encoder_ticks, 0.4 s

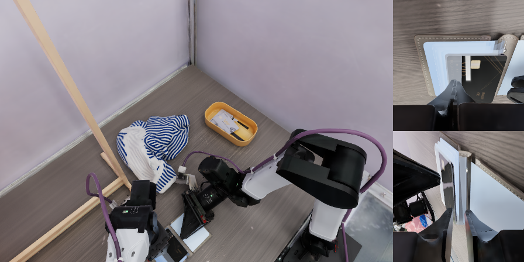R joints 16 107 32 32 -51 50, 268 -72 25, 24 87 -43, -4 -43 -90, 14. L joints -44 127 102 -61 0 -41, 283 1 31, 4 -4 -100, -6 -100 3, 0. Camera 148 6 759, 38 -39 -84, -71 -70 0
2226,3262,2413,2410,1471,2615,14,1549,3493,3207,1350,2045,1586,0

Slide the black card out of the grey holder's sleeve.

2253,3264,2432,2403,1507,2622,13,1548,3518,3169,1391,2035,1584,0
